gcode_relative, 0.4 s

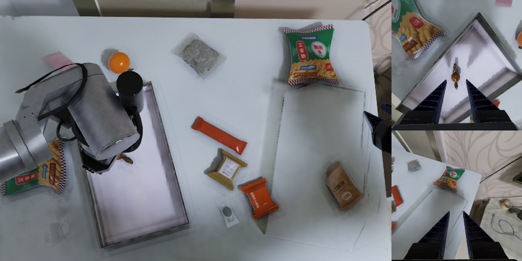R 475 -292 95, 64 30 -71, 41 -91 0, 35. L 404 198 41, 7 12 -99, 88 -48 0, 50. Camera 189 38 913, 28 0 -96, 2 -100 0

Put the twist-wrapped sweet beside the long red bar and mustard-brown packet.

T1 G91 G1 X0.0 Y0.0 Z0.0 A0.0 B0.0 C0.0 S35.9
T2 G91 G1 X-1.2 Y-0.1 Z-19.2 A0.0 B0.2 C0.0 S42.1
